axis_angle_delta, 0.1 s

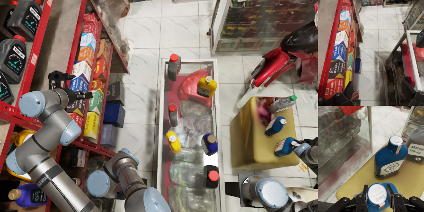R 270 -658 -59, 49 41 -77, 64 -77 0, 38. L 370 444 435, 49 0 -87, 2 -100 1, 88. Camera 20 2 1246, 34 11 -93, 5 -99 -10

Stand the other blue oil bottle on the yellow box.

right position: 0.1 -0.1 -0.2; rotation: -0.40 -0.91 0.12 0.1; gripper: 0.0
